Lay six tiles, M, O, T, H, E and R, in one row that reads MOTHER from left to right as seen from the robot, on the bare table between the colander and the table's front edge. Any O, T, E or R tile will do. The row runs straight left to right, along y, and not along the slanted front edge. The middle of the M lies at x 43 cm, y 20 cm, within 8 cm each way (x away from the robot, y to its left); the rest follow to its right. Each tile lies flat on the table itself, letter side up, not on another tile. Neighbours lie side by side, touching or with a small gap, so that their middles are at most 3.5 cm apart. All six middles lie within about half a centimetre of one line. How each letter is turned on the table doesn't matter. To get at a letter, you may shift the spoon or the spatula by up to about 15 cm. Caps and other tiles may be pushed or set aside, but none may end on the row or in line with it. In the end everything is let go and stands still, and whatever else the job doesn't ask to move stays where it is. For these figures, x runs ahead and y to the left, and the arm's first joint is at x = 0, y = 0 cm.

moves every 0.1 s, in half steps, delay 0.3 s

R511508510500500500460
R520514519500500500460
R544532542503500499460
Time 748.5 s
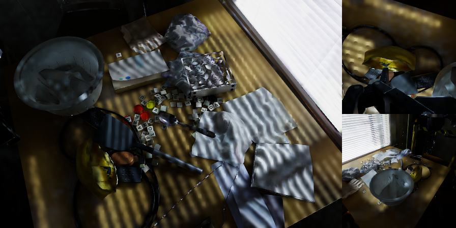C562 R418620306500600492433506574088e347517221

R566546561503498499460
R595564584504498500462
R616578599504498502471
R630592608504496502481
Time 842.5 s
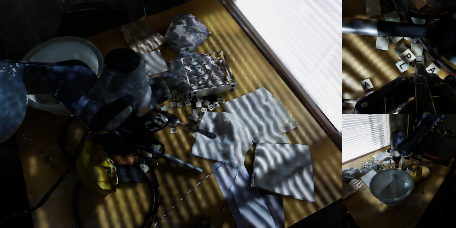C562 R476692336501600501405501531000e408556267

R496496498
R495496497
R495496497
R495496497
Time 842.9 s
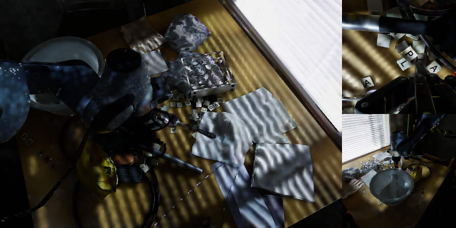C562 R477692337502600502405501531000e409557267

R495496497
R495496497
R495496497
R495496496
R495496496
R495496496
R495496496
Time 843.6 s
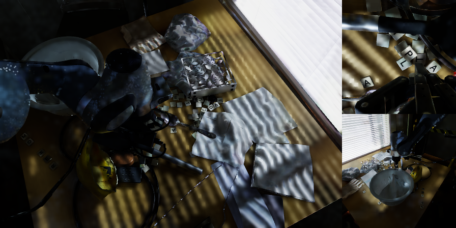C562 R477691337501600502405501531000e409556267

R495498496
R495498496
R497500496
hold
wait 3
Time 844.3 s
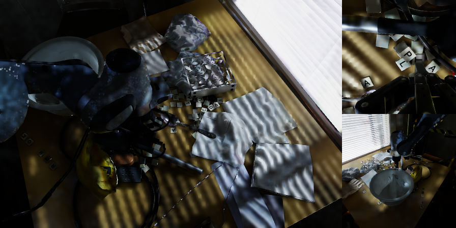C562 R477691336501600502405501531000e408556267

R498504499
R496506498497500501500
R495510497
R495514496
R496516498
R498518499
R499516502
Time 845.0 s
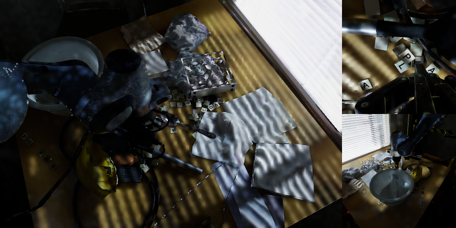C562 R476692336501600501405500531000e408556267

R503514504
R505512504
R505510507
R505510507
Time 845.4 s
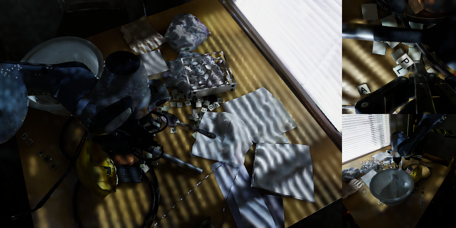C562 R475693335500600501405500531000e408556267

R505510507
R505510507
R506510505
R506508505
R508506506
R508504506
R506504505
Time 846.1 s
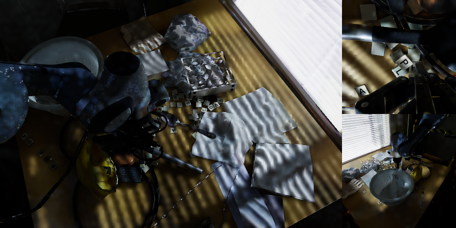C562 R475694335500600500405500531000e408556268

R505504504
R504504502
hold
hold
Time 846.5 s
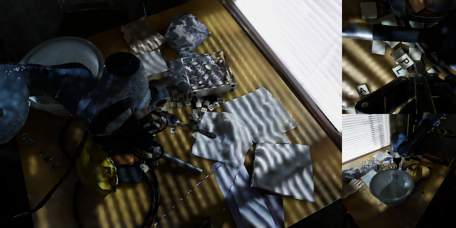C562 R475694335501600501405500531000e409557268

hold
R500508500
R500512500
R501514503
R502514505
R504516511
R504516515
R504516520
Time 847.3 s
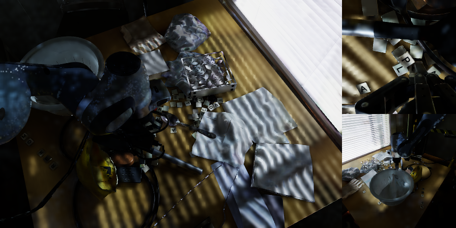C562 R476694336501600501405501531000e409557268

R501516521
R499516520
R496514518496500505500
R493514519496500505500
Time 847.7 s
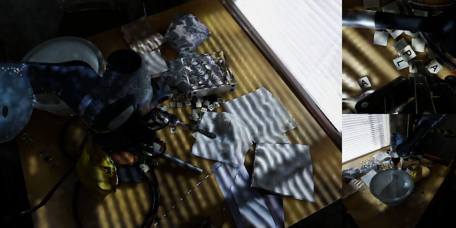C562 R477694338502600502405501531000e409559269

R491514518496500505500
R489514519
R486514520
R484514519
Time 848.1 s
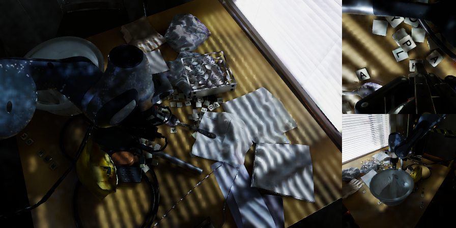C562 R478694342502600502405501531000e409561271

R481512520
R480512519
R478512518496502505500
R476512517496502505500
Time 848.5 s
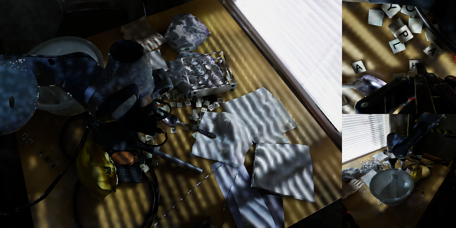C562 R478694345502600502405501531000e409562272

R476512517496500505500
R476510513496500505500
R478510509496500505500
R480510504496502505500
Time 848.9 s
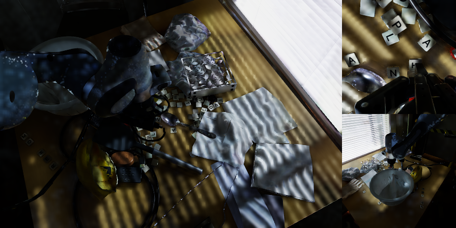C562 R476694349502600502405501531000e408563273

R483510498496502505500
R485510495496500505500
R485510495496500505500
R485510495496500505500
